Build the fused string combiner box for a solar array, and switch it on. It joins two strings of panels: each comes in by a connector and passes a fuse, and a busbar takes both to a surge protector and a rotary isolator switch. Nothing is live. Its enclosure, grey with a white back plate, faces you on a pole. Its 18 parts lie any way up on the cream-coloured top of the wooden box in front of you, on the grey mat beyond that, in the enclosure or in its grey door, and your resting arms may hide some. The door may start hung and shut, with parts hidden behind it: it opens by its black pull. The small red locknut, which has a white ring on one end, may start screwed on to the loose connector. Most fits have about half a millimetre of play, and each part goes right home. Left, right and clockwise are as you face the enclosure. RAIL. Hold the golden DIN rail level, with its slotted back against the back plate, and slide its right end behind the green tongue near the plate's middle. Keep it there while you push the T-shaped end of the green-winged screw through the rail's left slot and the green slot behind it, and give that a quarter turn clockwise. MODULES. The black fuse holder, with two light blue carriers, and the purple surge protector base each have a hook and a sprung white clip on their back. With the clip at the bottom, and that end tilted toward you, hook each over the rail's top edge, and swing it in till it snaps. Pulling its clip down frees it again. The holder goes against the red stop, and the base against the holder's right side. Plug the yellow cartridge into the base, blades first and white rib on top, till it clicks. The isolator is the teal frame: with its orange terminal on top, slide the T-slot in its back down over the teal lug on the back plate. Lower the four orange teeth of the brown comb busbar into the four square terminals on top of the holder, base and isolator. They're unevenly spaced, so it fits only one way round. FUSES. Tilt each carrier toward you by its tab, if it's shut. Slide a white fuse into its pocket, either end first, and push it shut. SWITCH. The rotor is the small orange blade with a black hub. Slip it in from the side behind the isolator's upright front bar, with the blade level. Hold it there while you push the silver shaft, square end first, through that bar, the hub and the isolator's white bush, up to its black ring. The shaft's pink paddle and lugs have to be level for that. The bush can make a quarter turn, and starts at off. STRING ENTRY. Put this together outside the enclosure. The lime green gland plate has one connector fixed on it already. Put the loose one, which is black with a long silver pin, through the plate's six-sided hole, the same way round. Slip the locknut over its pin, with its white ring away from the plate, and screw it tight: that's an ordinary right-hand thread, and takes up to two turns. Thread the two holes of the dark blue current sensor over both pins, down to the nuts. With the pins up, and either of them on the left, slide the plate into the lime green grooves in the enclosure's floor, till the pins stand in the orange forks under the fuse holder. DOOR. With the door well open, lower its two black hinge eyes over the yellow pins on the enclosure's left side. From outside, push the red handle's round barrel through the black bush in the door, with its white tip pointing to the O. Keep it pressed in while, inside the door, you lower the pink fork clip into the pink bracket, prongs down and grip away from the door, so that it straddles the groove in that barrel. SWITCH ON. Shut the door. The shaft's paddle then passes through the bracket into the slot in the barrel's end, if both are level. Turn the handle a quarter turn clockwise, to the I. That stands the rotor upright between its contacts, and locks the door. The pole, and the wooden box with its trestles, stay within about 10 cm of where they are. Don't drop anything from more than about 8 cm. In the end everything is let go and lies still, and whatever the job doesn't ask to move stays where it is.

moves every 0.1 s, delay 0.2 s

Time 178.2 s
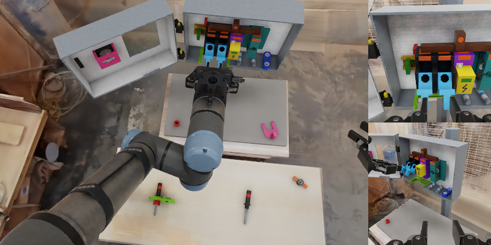C569 R590642300451541577584500554034 L515659352513540591599501485031

L523526494512499498500
L522526501509500499500
L521524506507500499500
L520523508505500499500
L519522509504500499500
